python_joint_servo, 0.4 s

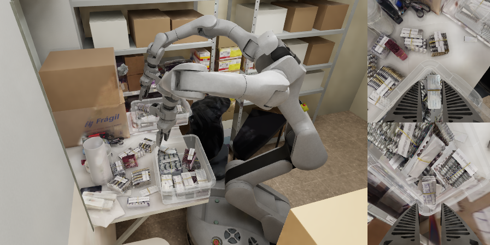R joints 65 -40 -138 -69 -21 39 39, 671 -341 176, 34 -10 -94, 28 96 0, 55. L joints -63 34 126 -112 -152 32 45, 466 43 134, 20 -11 -97, -45 -89 1, 49. Camera 219 1010 932, 11 -82 -56, -99 -14 0
right.servo_j([1.134, -0.699, -2.408, -1.206, -0.363, 0.679, 0.682])
right.gripper.move(0.055)
left.servo_j([-1.105, 0.587, 2.198, -1.952, -2.660, 0.556, 0.783])
left.gripper.move(0.049)

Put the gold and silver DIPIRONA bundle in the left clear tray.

right.gripper.move(0.056)
left.servo_j([-1.095, 0.460, 2.155, -1.687, -2.742, 0.674, 0.758])
left.gripper.move(0.051)
